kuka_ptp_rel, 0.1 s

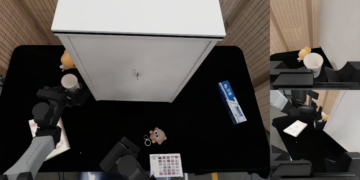R joints 50 81 57 -12 0 -11, 266 47 160, 53 62 -58, 82 -55 15, 74. L joints 13 103 52 42 17 4, 504 318 140, 98 -7 -16, -8 -100 -2, 73. Camera 239 -1 906, 36 2 -93, 13 -99 3

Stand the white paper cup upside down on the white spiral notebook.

R: GRIP(74.0)
L: PTP_REL {A1 -0.09, A2 0.96, A3 1.27, A4 -0.53, A5 0.06, A6 -0.08}
L: GRIP(74.0)
